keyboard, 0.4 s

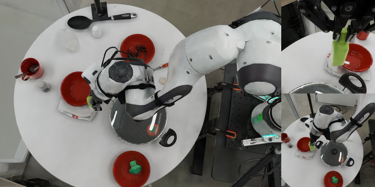R -176 1191 231, -38 92 -6, -9 3 100, 19. Camera 1437, 1 98 21, 100 -1 0

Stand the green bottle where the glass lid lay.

> a35 f24 s40 x19
